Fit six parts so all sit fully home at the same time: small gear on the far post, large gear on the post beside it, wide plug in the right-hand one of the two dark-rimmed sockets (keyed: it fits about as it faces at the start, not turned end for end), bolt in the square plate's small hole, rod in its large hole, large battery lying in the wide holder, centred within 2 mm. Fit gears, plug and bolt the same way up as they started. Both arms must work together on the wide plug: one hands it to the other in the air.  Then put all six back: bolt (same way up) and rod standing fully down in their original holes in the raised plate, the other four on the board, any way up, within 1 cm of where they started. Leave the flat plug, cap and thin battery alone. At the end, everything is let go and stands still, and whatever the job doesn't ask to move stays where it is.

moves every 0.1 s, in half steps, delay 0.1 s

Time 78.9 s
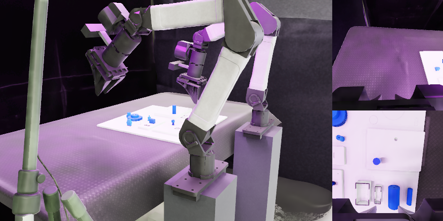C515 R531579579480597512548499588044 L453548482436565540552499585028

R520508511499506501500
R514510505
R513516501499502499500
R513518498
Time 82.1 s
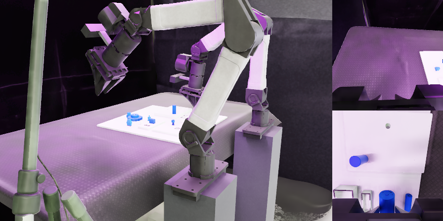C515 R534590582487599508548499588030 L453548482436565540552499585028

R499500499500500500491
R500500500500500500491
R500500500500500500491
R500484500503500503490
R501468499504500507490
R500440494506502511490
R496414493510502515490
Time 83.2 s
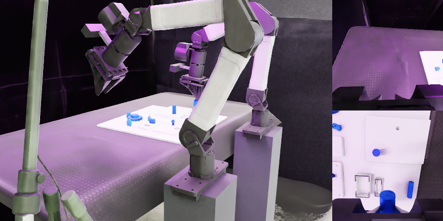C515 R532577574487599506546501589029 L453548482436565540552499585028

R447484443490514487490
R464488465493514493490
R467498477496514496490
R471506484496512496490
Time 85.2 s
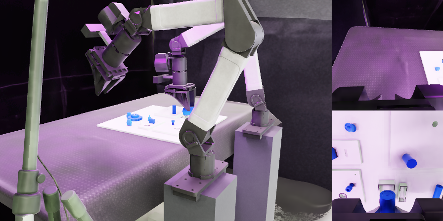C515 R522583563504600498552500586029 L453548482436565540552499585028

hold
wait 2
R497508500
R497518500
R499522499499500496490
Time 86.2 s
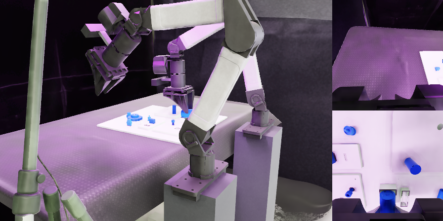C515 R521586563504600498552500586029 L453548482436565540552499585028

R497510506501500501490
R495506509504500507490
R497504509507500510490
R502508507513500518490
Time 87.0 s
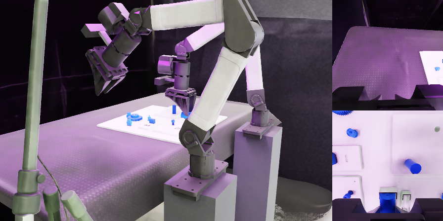C515 R521588563492600504552500586028 L453548482436565540552499585028

R507510501507502510490
R507512501504500504490
R507508501
R507506501
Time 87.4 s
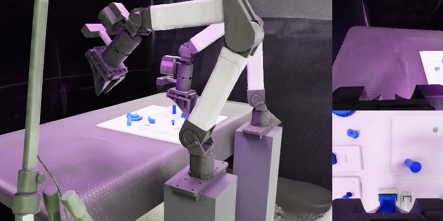C515 R521590563488599507552500585028 L453548482436565540552499585028

R507506501
R507504501
R507504501
R507504501
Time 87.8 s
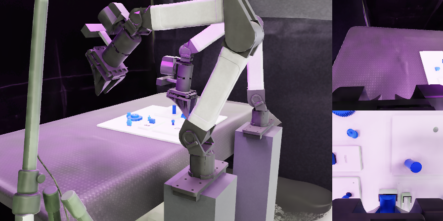C515 R521590563488599507552500586028 L453548482436565540552499585028

R507500501
R507500501
R506500500
R506500500
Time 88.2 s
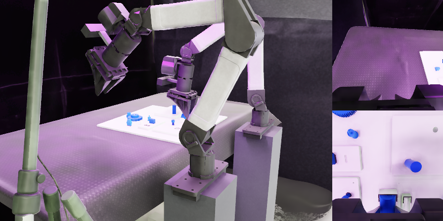C515 R521590563486599508552500586028 L453548482436565540552499585028

R506500500
R506500500
R503500500
R503500500
R503500500500500497517
R503500500500500497517
R503500500499500499512
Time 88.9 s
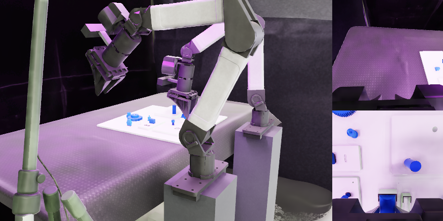C515 R521590563487599508552500586040 L453548482436565540552499585028

hold
hold
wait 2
R500476500502500507500
R500450500503500511500
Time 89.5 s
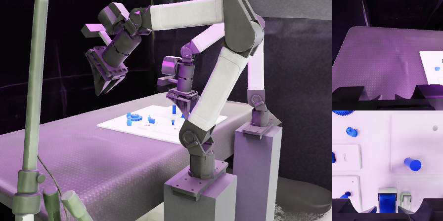C515 R522590563487599508552500586044 L453548482436565540552499585028

R483418520505498518500
R464398540506494520500
R439414561507488518500
R433436572507484515500
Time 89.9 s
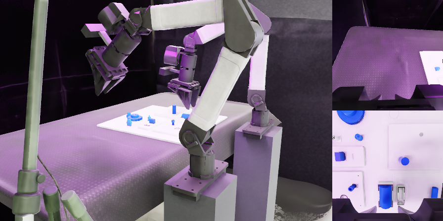C515 R521579566482598509551501586044 L453548482436565540552499585028

R439462575506480506500
R460488550501482499500
R459506552501482496500
R454516556498482493500
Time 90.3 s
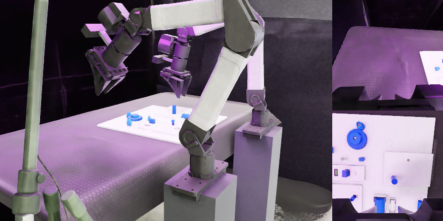C515 R513572576478597511546500589044 L453548482436565540552499585028

R453516555500484494500
R467530540497486492500
R478538526496488490500
R482532516496492493500
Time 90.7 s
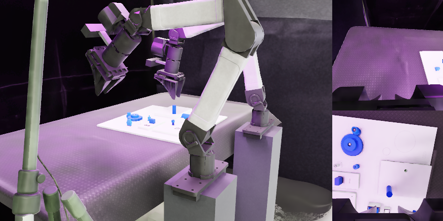C515 R507576582483598509541499591044 L453548482436565540552499585028

R488532513496494493500
R487530510497496494500
R486524512
R486524512497498497500
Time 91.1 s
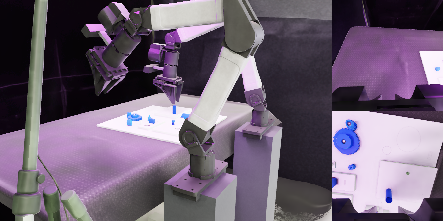C515 R508580583487599507539499592044 L453548482436565540552499585028

R485524510
R485526510497498497500
R487526510
R487528510496498496500
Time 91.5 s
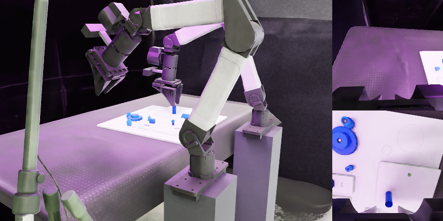C515 R508584583490599506539499592044 L453548482436565540552499585028

R487526510
R486524512497498497500
R486518512
R487512510
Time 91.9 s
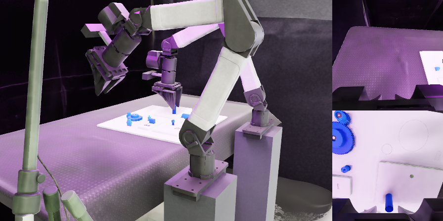C515 R508586583492600505539499592044 L453548482436565540552499585028

R487508510
R486506512
R489506509
R493504504
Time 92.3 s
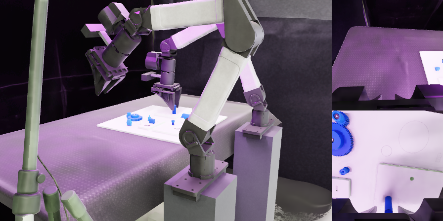C515 R507587583492600504539499592044 L453548482436565540552499585028

R496502501
R496500501
hold
hold
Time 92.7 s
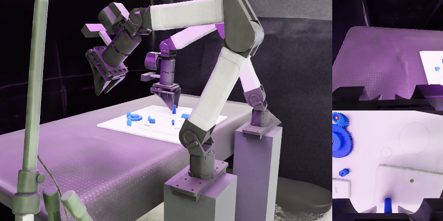C515 R506587584491600504538500592044 L453548482436565540552499585028

hold
hold
R500500500500502500461
R500500500500502500461
R500500500500500500476
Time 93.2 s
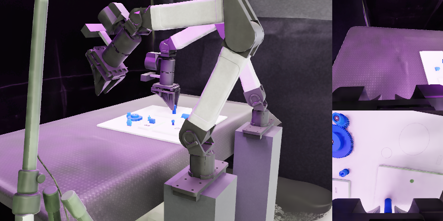C515 R506587584491600504538499592013 L453548482436565540552499585028

R500500500500500500493
R499500499500500500493
R499500499500500500493
R499494499501500501490
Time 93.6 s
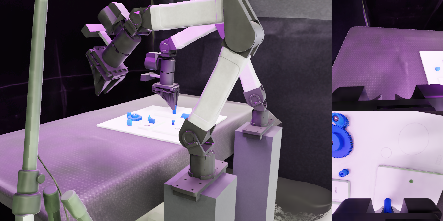C515 R506587584492600504538499592013 L453548482436565540552499585028

R499488499501500504490
R499482499
R499474499503500506490
R499468499503500508490
R499460499504500510490
R499460499504500510490
R499462499504500510490
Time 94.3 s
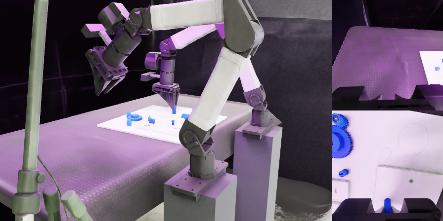C515 R506587584491600504538499592013 L453548482436565540552499585028

R499466499504500510490
R499470499503500508490
R499470499503500508490
R499470499503500508490
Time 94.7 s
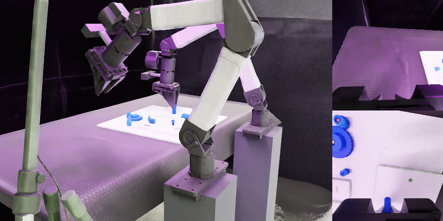C515 R506586584490599505538499592013 L453548482436565540552499585028

R499474499502500507490
R500486497
hold
R503506497
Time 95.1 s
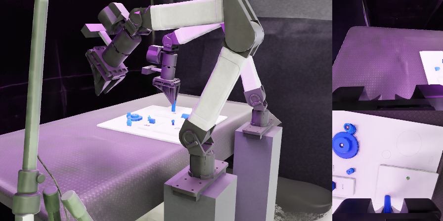C515 R505582584486599506538500592013 L453548482436565540552499585028

R504506499
R503506497
R503506500
R503506500
R503506500
R503506500
R501506499
R501506499
R505480489503498506490
R508454480504494513490
R513444454506486520490
R510440432508478524490
R508452422505474521490
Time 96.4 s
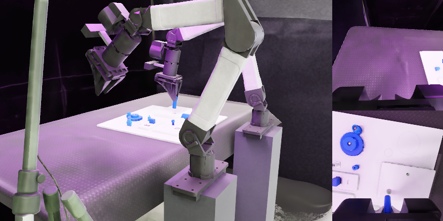C515 R507576581480598508536500593013 L453548482436565540552499585028

R510476418503472517490
R513492418502470516490
R515500415502470513490
R514498413502468513490
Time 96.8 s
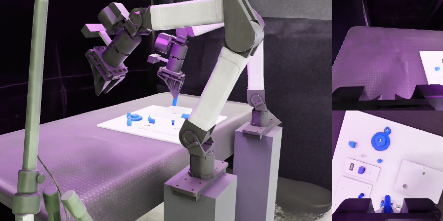C515 R507572567469595506521501598013 L453548482436565540552499585028

R513498415502468513490
R513498418502470513490
R514500416502470513490
R514504416503470514490
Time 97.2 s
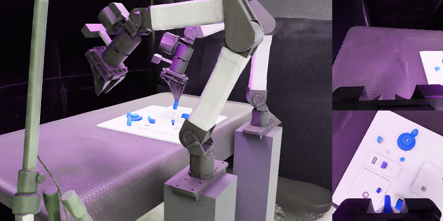C515 R508572553461592500504502600013 L453548482436565540552499585028

R517506419502472513490
R514520439503478506490
R511532457504486501490
R508538472504492499490
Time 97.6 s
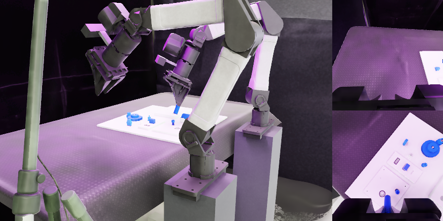C515 R509573539455589492486501599013 L453548482436565540552499585028

R509538479504494496490
R508536489504498496490
R507538496504500493490
R507536501505502491490
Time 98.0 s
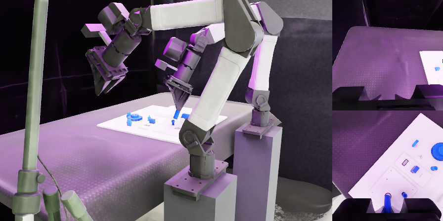C515 R509576535455589491482501598013 L453548482436565540552499585028

R507536501504502490490
R507534501505502491490
R507534501505502491490
R507536501505502491490
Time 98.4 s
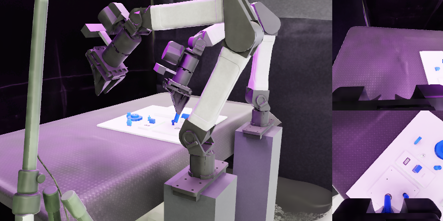C515 R509580535458590491482501598013 L453548482436565540552499585028

R507530501504502493490
R509524503504502493490
R509518503504502496490
R507516504504502496490
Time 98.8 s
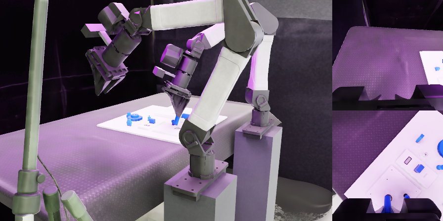C515 R509582535460591492482501598013 L453548482436565540552499585028

R509516503504502496490
R507516501
R506514503
R503510503
R501504501
hold
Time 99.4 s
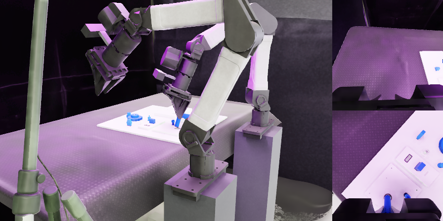C515 R510583536461592493482500598013 L453548482436565540552499585028

hold
hold
R500506500
R500514503500500497490
R501516501
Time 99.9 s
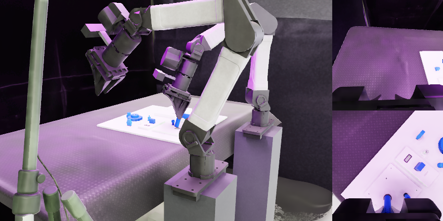C515 R510584536461592494483499598013 L453548482436565540552499585028

R501514501
R503508503
R506508503
R510508504
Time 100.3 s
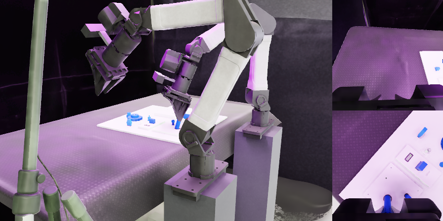C515 R510586536462592494483499598013 L453548482436565540552499585028

R513508504
R517508505
R520508505
R516510504503500486490
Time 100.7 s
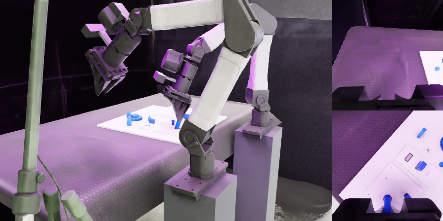C515 R511586536461592494483499598013 L453548482436565540552499585028

R509510503502500477490
R497506500504500473490
R494508500504500470490
R492508500504500476490
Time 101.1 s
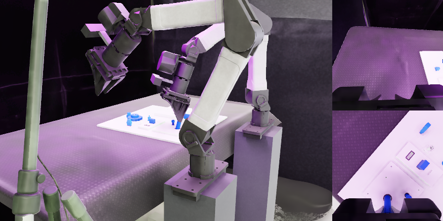C515 R510587536471596496483499598013 L453548482436565540552499585028

R490506499504500476490
R490506499504500473490
R489502500502500480490
R492500500500500492490
